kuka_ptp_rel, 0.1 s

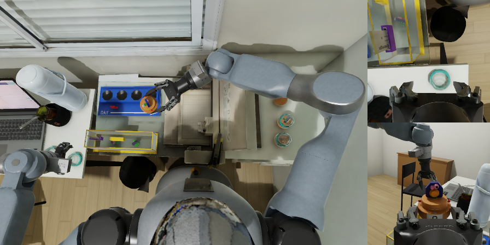R joints -144 -66 92 83 81 23 -52, 378 176 266, -42 87 -26, 88 45 11, 64. L joints 155 -36 -115 -127 14 -1 72, 192 529 131, 14 16 -98, -99 12 -12, 80. Camera 145 9 1002, 22 5 -97, 1 -100 -5

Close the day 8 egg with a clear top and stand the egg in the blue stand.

R: GRIP(23.1)
L: PTP_REL {A1 0.51, A2 0.53, A3 0.59, A4 -0.13, A5 0.91, A6 0.39, A7 -0.11}
L: GRIP(80.0)
